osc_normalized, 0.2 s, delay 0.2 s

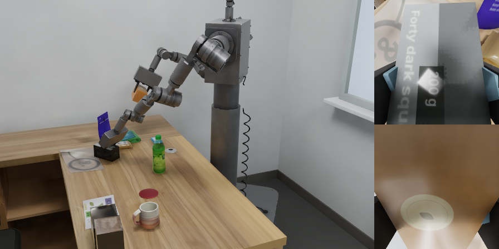R 574 -120 280, 43 22 -88, -77 -41 -48, 57. L 619 253 53, 56 -14 -82, -25 -97 0, 62. Base. Camera -391 1977 908, 28 -90 -34, -95 -30 0

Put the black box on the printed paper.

[-0.006, -0.002, -0.012, -0.003, 0.005, -0.001, -0.25, 0.000, 0.001, -0.001, 0.006, 0.017, -0.009, -0.99, 0.000, 0.000, 0.000]
